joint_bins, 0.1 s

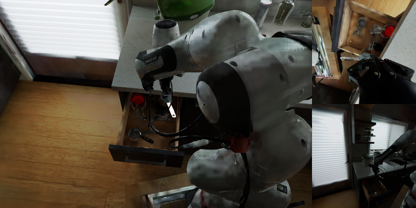R joints -31 -2 42 -142 3 136 96, 442 87 61, -9 -1 -100, 100 4 -9, 6. Camera -125 238 881, 54 -11 -84, -19 -98 1

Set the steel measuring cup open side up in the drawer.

130 133 129 127 114 129 142 0
